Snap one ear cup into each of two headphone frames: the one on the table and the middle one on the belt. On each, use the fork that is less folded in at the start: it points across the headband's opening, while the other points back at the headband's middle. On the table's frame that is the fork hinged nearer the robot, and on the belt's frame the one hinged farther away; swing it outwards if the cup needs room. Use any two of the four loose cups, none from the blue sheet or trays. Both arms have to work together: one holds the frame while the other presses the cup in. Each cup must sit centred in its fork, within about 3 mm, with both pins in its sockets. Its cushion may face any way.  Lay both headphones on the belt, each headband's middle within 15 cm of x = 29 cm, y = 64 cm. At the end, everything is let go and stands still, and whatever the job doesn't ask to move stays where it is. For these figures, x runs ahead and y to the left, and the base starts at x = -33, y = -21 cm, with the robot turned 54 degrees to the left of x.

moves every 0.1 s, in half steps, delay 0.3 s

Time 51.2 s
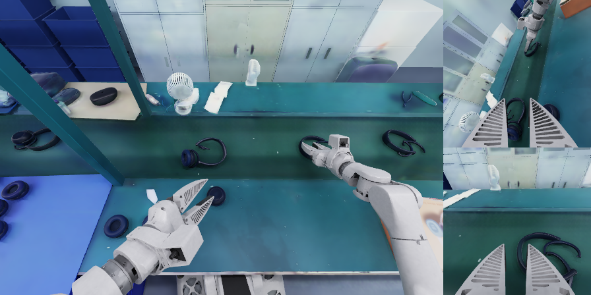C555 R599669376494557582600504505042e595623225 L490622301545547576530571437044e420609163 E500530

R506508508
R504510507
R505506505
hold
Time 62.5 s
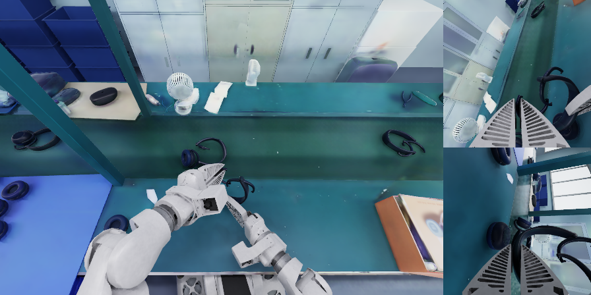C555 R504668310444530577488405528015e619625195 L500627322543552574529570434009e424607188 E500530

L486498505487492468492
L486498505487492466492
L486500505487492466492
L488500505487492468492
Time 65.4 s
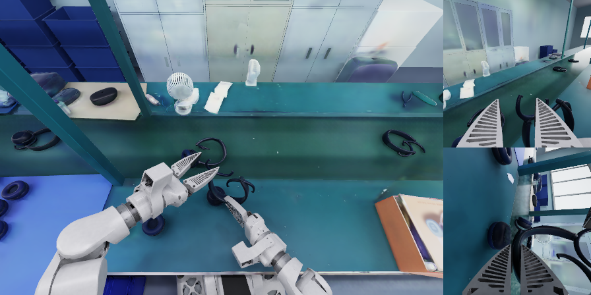C555 R505669310445531577487405529015e619625195 L490626326563530572574503433076e437620183 E500530

L500500500500500500506
hold
hold
hold
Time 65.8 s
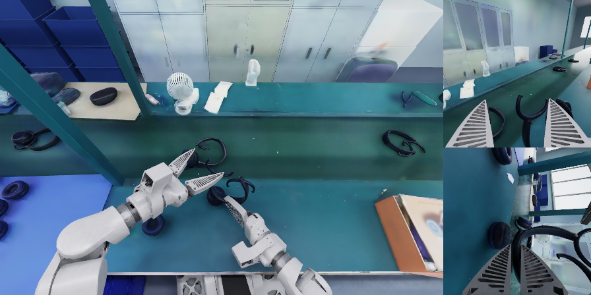C555 R505669310445531577487405529015e619625195 L490626326563530572574503433114e437620183 E500530

L488494489
L479490476
L465490459
L457490449
L465496457497500503500
L464518463492496506500e471486464
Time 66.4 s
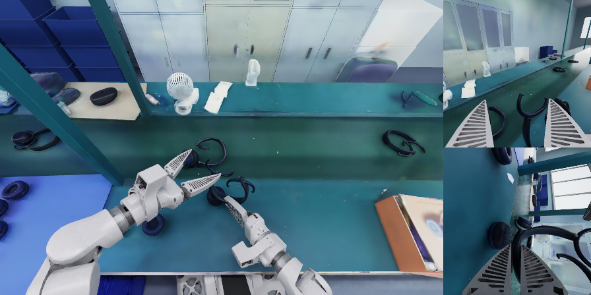C555 R505669310445531577487405529015e619625195 L485624322563529572575502433115e435620179 E500530

L455532463490494508500e468484460
L453538464490494508500
L456540467488494507500
L455544465486494509500
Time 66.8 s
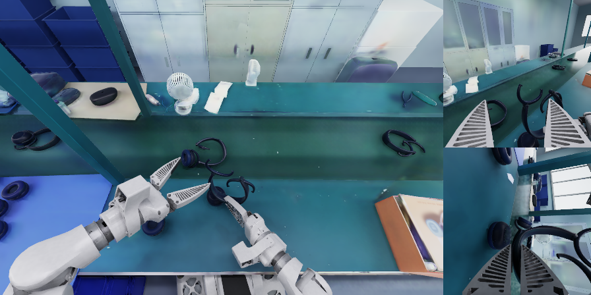C555 R505669310445531577487405529015e619625195 L478625315561533572576502434115e431619173 E500530

L454542467488494509500
L453544466488494509500
L451548466488494509500e473478467
L452544468488494509500e474476469
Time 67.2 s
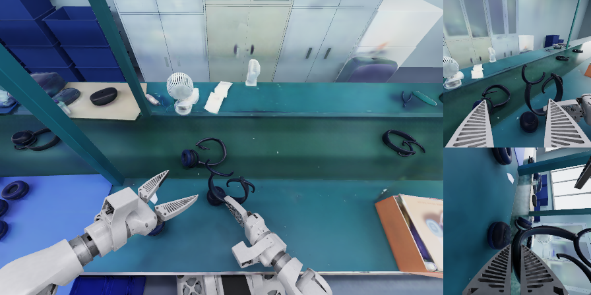C555 R505669310445531577487405529015e619625195 L468633308556543571579501438115e427616166 E500530

L451544466488494509500
L451544464488492509500
L454544467488494509500
L453544466488494509500
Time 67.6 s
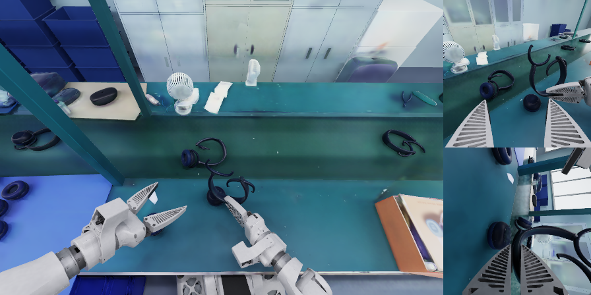C555 R505669310445531577487405529015e619625195 L458642301550552569581500441115e423612161 E500530

L447546465488492509500
L451544466488492509500
L453544466488494509500e480474481
L450544468488494509500e480472481
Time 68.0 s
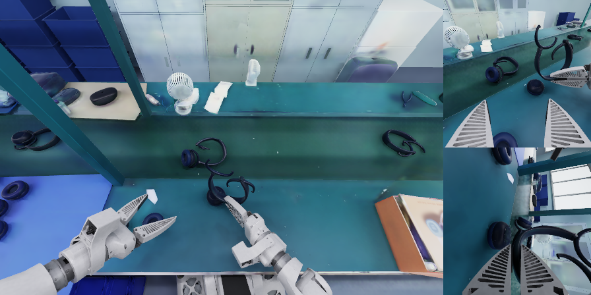C555 R505669310445531577487405529015e619625195 L450649296545559567583499445115e421610157 E500530

L452540468488494509500
L472524479492496506500
L475522484495496505500
L471522483495496505500
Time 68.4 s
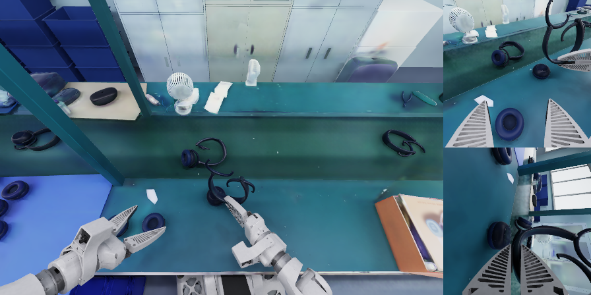C555 R505669310445531577487405529015e619625195 L441657289538567564586500449115e418606153 E500530

L471522483492496506500
L475518486495496505500
L482516490497498505500
L483514492
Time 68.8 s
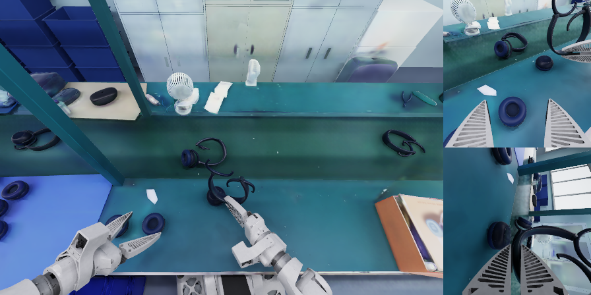C555 R505669310445531577487405529015e619625195 L437661286535571562587500451115e417604152 E500530

L485510492497498503500
L485510492
L483510492497498503500
L483510492
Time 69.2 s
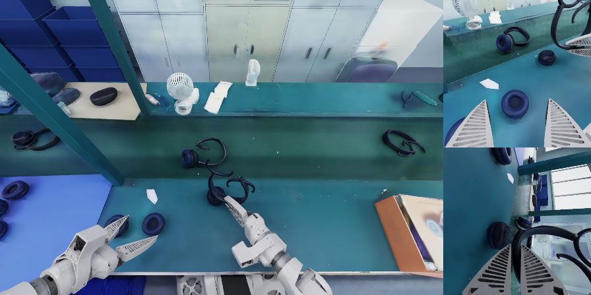C555 R505669310445531577487405529015e619625195 L434664284533573560588500452115e416604151 E500530

L489506495
L492504498e494490501
L494502501e493490503
hold
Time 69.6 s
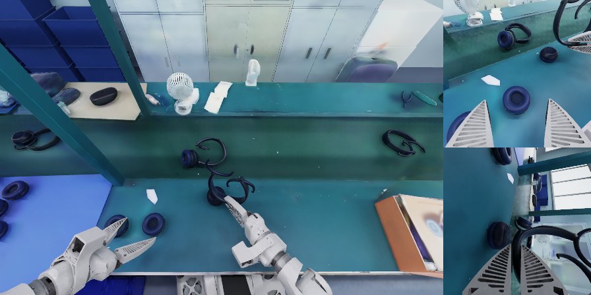C555 R505669310445531577487405529015e619625195 L432665283532574559588500453115e416603150 E500530

hold
hold
hold
hold
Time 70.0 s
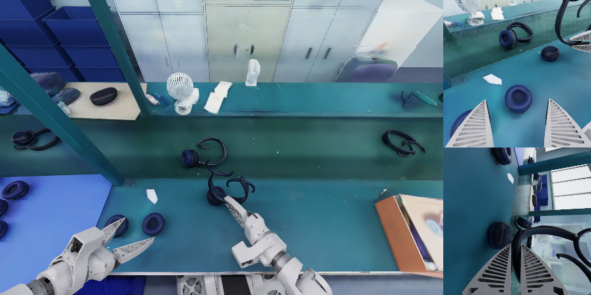C555 R505669310445531577487405529015e619625195 L431666283531574560588501453115e416602151 E500530

hold
L507524512
L515548524
L505528522
L503522523
L505530524500498502500
L505528522
L501518521
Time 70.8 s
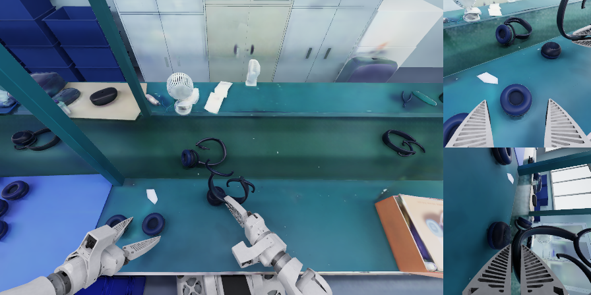C555 R505669310445531577487405529015e619625195 L434674286532574559588500452115e417605154 E500530

L500516516
L499514514
L499508512
L498506510
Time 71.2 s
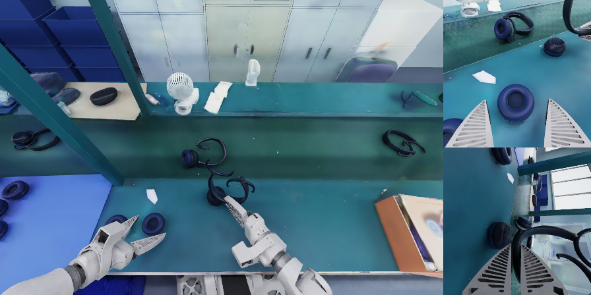C555 R505669310445531577487405529015e619625195 L436680289531575559588500453115e418607157 E500530

L498506510
L500508510
L500508510
L498508510
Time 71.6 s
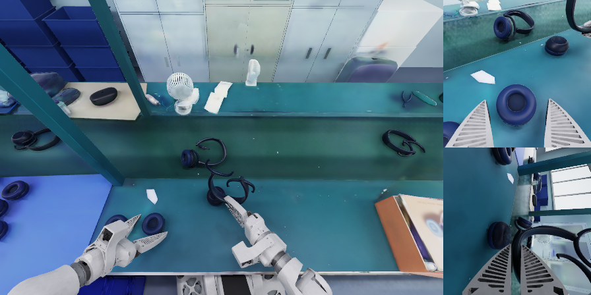C555 R505669310445531577487405529015e619625195 L437682290531575559588500453115e419608158 E500530

L496502507
L497498505
L497498505
L495498505
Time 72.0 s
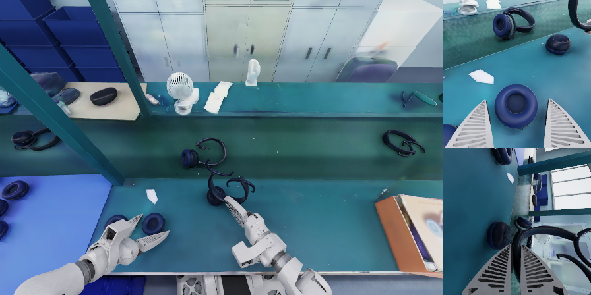C555 R505669310445531577487405529015e619625195 L437684291531575559588500453115e419608159 E500530

L495496505
L498498501
hold
hold
L500498500500500500460
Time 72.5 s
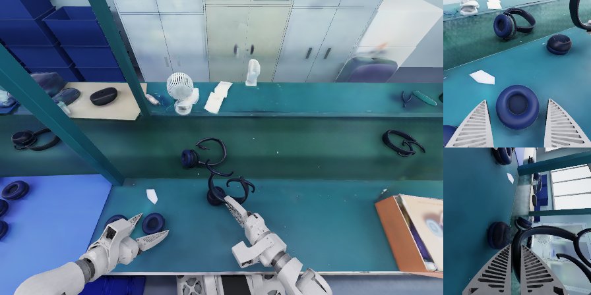C555 R505669310445531577487405529015e619625195 L437684292531575559588500453115e419608159 E500530

L500498500500500500460
L500500500500500500460
L500500500500500500460
L500500500500500500460
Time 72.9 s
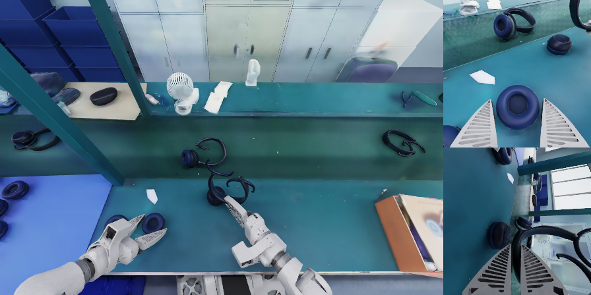C555 R505669310445531577487405529015e619625195 L437684292531575559588500453090e419608159 E500530

L500500500500500500460
hold
hold
hold
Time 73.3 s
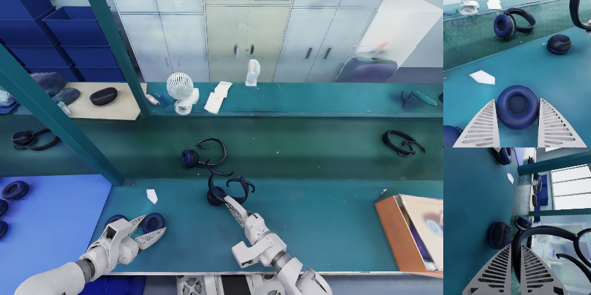C555 R505669310445531577487405529015e619625195 L437684292531575559588500453084e419608159 E500530

hold
L500484500
L500468500
L505436503501504502490
L515412506503506503490
L537404517511512507490
L558410524514518511490
L566414524515522514490
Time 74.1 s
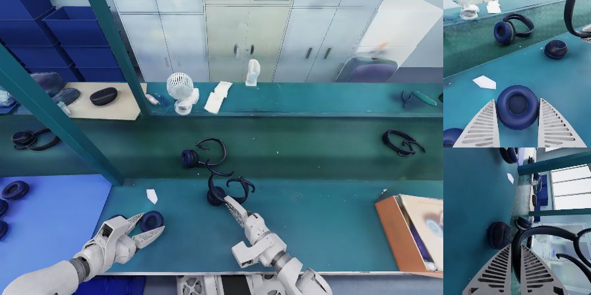C555 R505669310445531577487405529015e619625195 L438673292531575559587502451084e417606160 E500530

L561412527515522514490
L561414527515522514490
L559410528515520514490
L560410526515520514490
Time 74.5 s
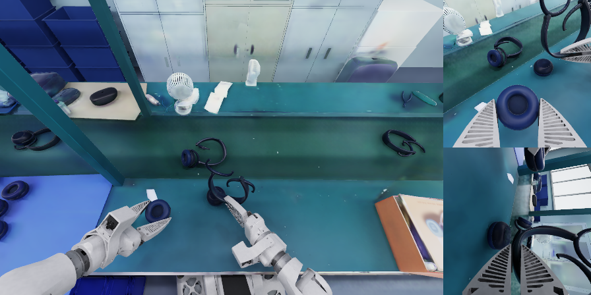C555 R505669310445531577487405529015e619625195 L451655297533571562579515440084e414602164 E500530

L559408528517520514490
L559408528517520514490
L559408528517520514490
L557408530517520516490
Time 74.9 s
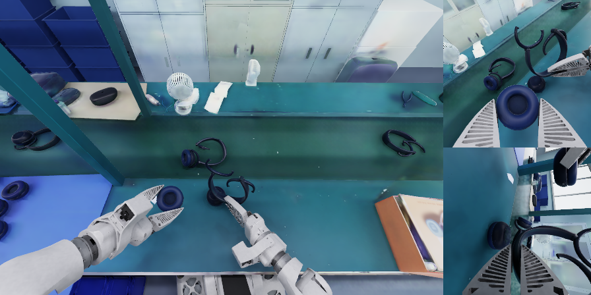C555 R505669310445531577487405529015e619625195 L464638303536568564567529432084e412597171 E500530

L557408530517522516490
L558416532519522515490
L564428536519522515490
L567450530517522514490
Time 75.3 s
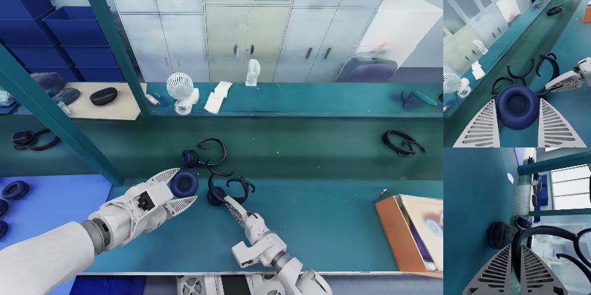C555 R505669310445531577487405529015e619625195 L475624307539565565554541427084e410592180 E500530

L564460532519522515490
L544476523514516510490
L546488523512516509490
L558502526514520511490
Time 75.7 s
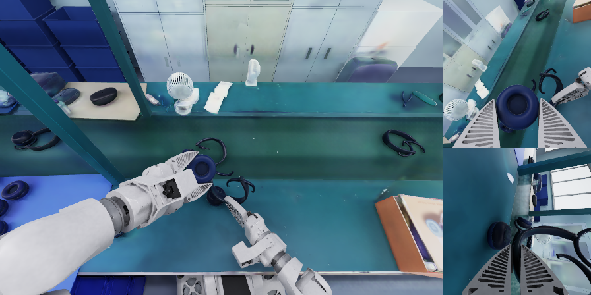C555 R505669310445531577487405529015e619625195 L488613313542562566537555425084e410586190 E500530

L548496522514516510490
L541498520512514509490
L539504517510514509490e507490522
L535500517509512506490
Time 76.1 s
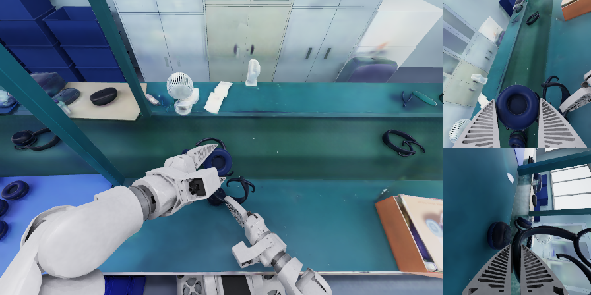C555 R505669310445531577487405529015e619625195 L499612318546559566523564427084e412585196 E500530

L525498514509510506490
L514498510505506503490
L503506503
L498514501
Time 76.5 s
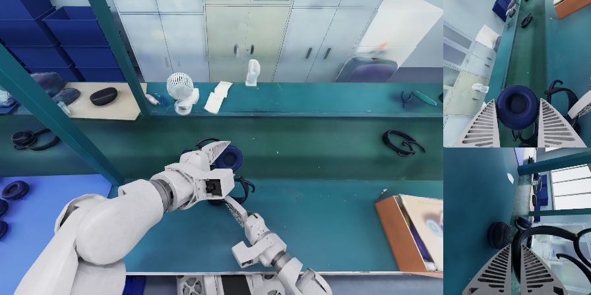C555 R505669310445531577487405529015e619625195 L507613321549557566512570430084e414584200 E500530

L496518499500502502490
L494520499
L494518501
L496520501
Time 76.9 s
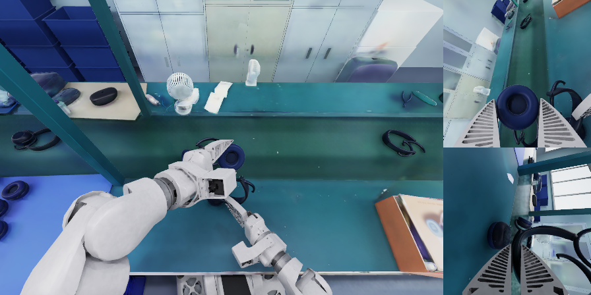C555 R505669310445531577487405529015e619625195 L507614322550557566510571431084e414584201 E500530

L496518499
L497512497
L499508498
L500506498
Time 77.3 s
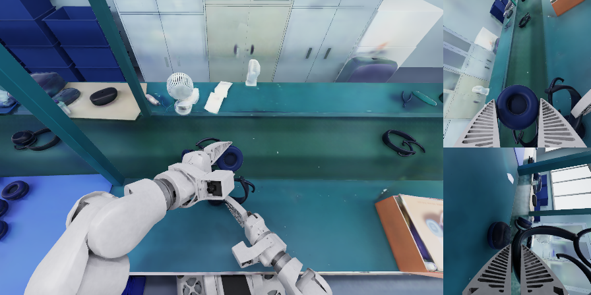C555 R505669310445531577487405529015e619625195 L506616323550557566510571431084e414585200 E500530

L500504498
L500504498
L500504498
hold
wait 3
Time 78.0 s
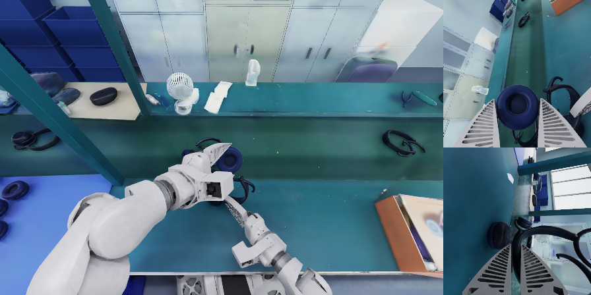C555 R505669310445531577487405529015e619625195 L506617322550557565510571430084e414585199 E500530

hold
L494510501501500502490
L489520502
L488524499
L488524499501500502490
L487520501
L488518499
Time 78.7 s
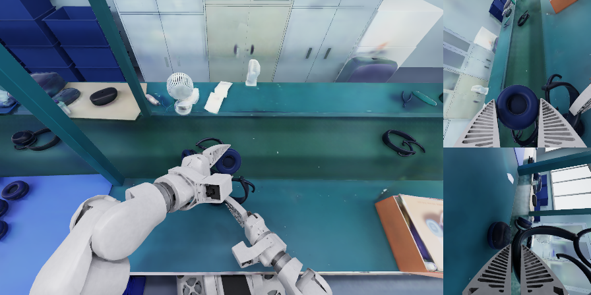C555 R505669310445531577487405529015e619625195 L505620322549557566509572431084e414585198 E500530

L492512500
L494508501
L494508501
L492508500
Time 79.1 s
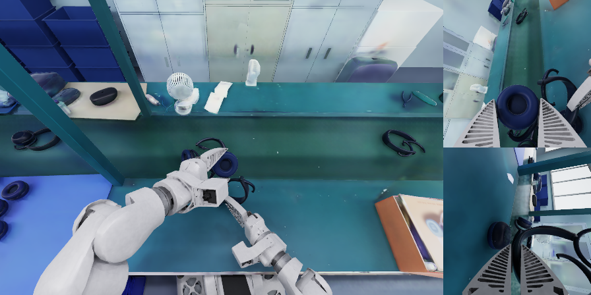C555 R505669310445531577487405529015e619625195 L503623322549557566508572431084e413586196 E500530

L492508500
L491506502
L492508500
L492506500
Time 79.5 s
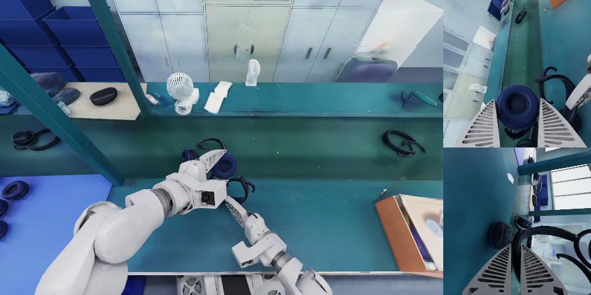C555 R505669310445531577487405529015e619625195 L502625322549557566508573432084e413587196 E500530

L494506501
L496502501
L496502501
L496500501
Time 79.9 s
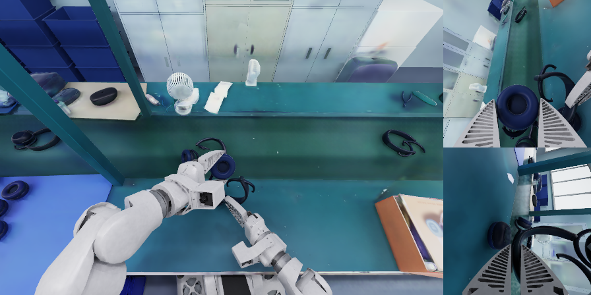C555 R505669310445531577487405529015e619625195 L501626322549557566508573432084e413587195 E500530

L496500501
hold
hold
hold
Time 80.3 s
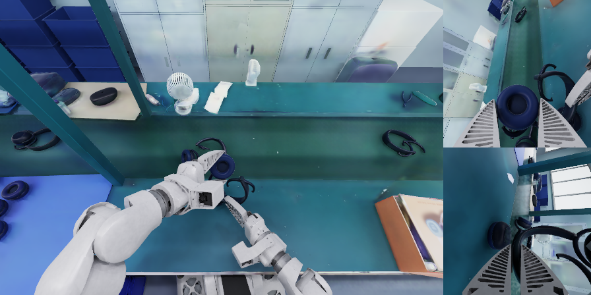C555 R505669310445531577487405529015e619625195 L501627322549557566508573432084e412587195 E500530

hold
L500500498500500500529
L500500498500500500529
L500500498500500500525
L502498500500500500505
hold
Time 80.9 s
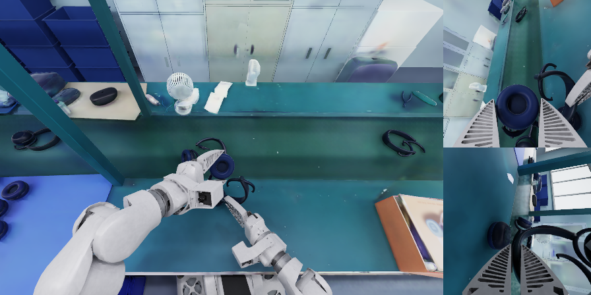C555 R505669310445531577487405529015e619625195 L501627323548557566508572432097e412587195 E500530

hold
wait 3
L495490488
L487482478
L471474464
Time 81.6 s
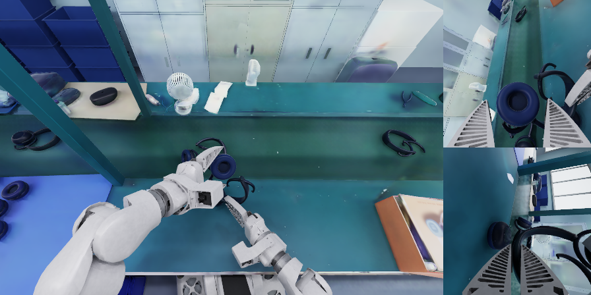C555 R505669310445531577487405528015e619625195 L501627323548557566508572431110e412586194 E500530

L464470454
L474488469
R505502524494508509490 L471492468
R508504545486516515490 L458478459
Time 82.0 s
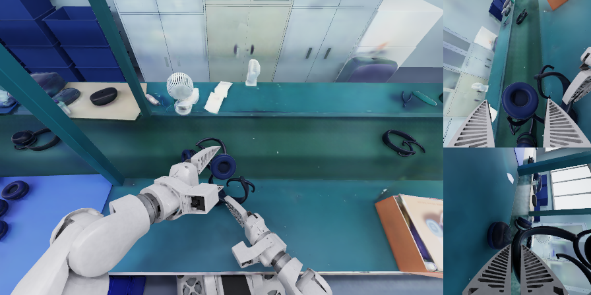C555 R505669310445531577487405528015e619625195 L496619317549556567508573432110e409583189 E500530

R507500541489512514490 L463486465
R505498548488514518490 L464498469
R506500561482518523490 L456494469
R507498567482520524490 L450494470
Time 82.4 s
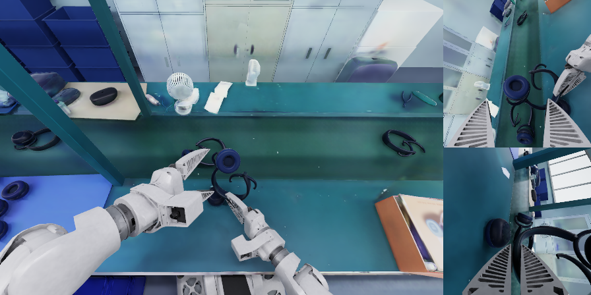C555 R506670315448532579495406535015e616627195 L490615311548557567509573432110e405579181 E500530

R505498565482520524490 L448498467
R505498565480520524490 L446500469
R507498567480520524490 L446504469e499496451
R507498567482522524490 L468510480e505520472
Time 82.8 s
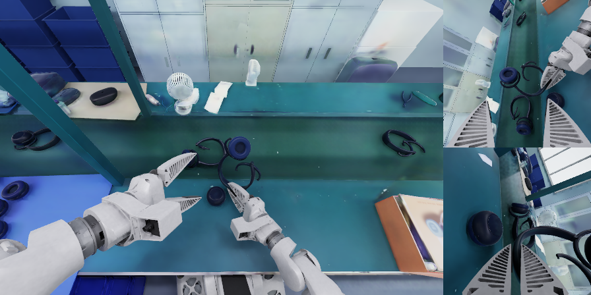C555 R508671328454535581518414548015e606629198 L480611305549556567509573432110e403573171 E500530

R507500567482522524490 L495522488
R507500567480520524490 L500506498
R507498567480520524490
R505496567482520524490 Le504524501
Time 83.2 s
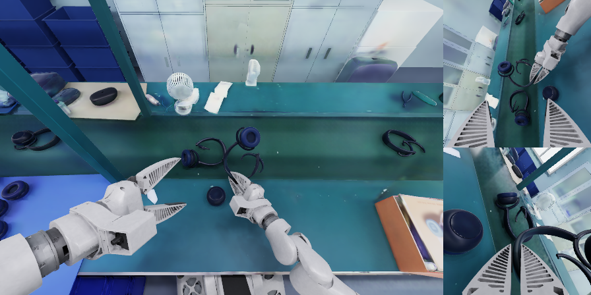C555 R510672340459539582537425554015e597631202 L474611301549557566508572431110e402572165 E500530

R503498566482520524490 L496500501e506526501
R505500567480520524490
R505498567479520526490 L496502501
R503496566479520526490
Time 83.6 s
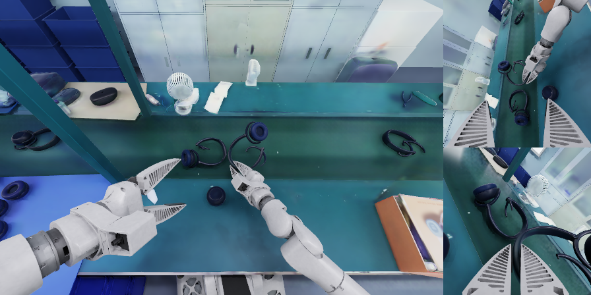C555 R513674355465546582559443557015e584630211 L474611301549557566508572431110e403574165 E500530

R501496566480520524490
R501494566482520524490
R502492568482520524490 Le504516501
R501494566482520524490 Le504516501
